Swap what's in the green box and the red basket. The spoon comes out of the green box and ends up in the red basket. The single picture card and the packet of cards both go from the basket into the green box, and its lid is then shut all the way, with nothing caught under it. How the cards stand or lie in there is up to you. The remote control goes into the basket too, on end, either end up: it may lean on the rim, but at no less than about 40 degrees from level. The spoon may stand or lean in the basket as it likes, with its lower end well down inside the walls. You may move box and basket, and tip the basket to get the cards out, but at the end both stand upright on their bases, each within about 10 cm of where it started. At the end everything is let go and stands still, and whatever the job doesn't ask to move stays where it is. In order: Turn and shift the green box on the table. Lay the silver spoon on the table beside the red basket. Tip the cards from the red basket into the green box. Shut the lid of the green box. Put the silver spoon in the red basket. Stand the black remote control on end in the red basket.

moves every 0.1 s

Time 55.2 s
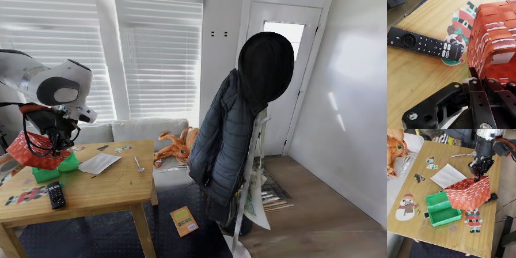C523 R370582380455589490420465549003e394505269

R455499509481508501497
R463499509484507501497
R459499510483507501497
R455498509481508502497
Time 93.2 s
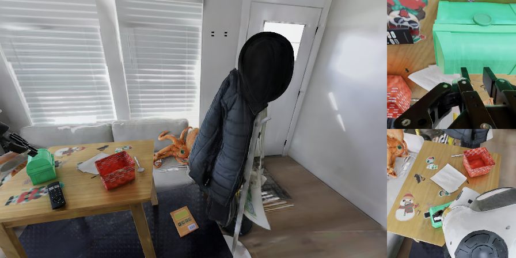C523 R336590395538586535431501573024e381508278

R500501502
hold
hold
R499501499
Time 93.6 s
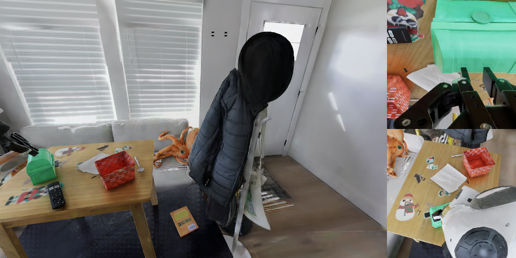C523 R336590396538586535431500573024e381508278

R499501499
hold
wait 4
R504487500500499500500
R507472502499498501500
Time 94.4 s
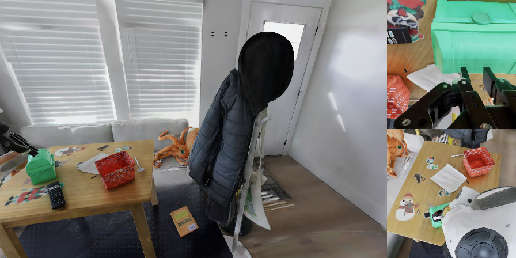C523 R336589396537586535431501572024e381508277

R520473507497492501500
R533479512494487501500
R533488511495488501500
R538498513494486501500
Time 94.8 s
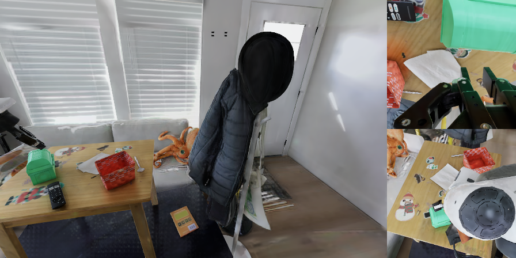C523 R344584399532588535423503564024e384507275

R539505511494484501500
R537507509494484501500
R540507510493484501500
R541507510493483500500
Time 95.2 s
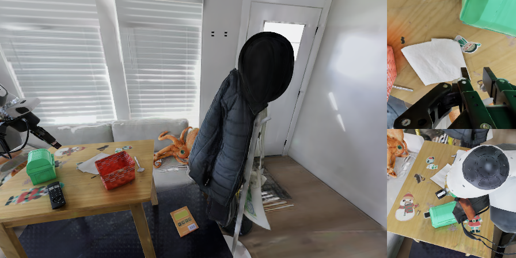C523 R355586404526591533414506551024e386507275

R538506509494483500500
R539507510494483501500
R539507510493482501500
R537506510493483501500
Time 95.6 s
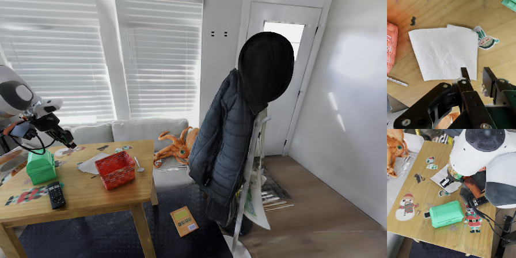C523 R368589408519594530407508535024e389507276

R538507512493483501500
R538509515493482501500
R535510516493483501500
R536510519493483501505
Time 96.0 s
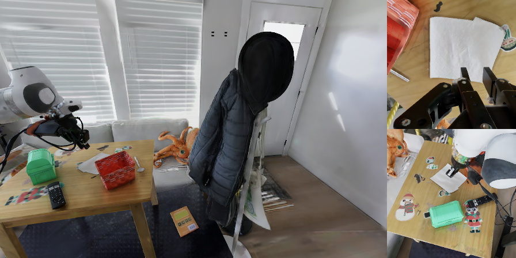C523 R380591410513596525402509518025e391507277

R537510522493482501505
R534508523493483500500
R536509524493483500500
R538509523491482500500
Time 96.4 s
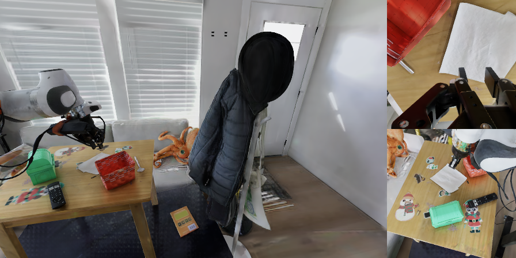C523 R392594415508597522400509500029e393509283

R535509521491483501500
R537509521491483501500
R539509522490482501500
R536508521491484501500
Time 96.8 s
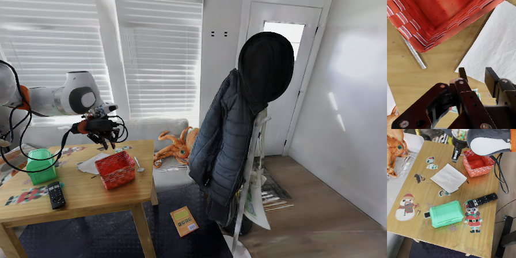C523 R403596419504599516402507482029e395512290

R537508522490483501500
R537509522491483501500
R535508521491484501500
R525506518493489501500
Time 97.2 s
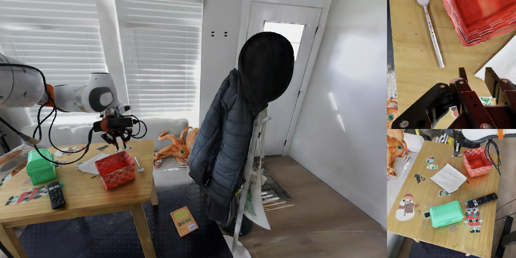C523 R415599424502600509406505466029e399517299

R521505516494491501500
R517504515494491501500
R517503513495492501500
R516502512495493501500
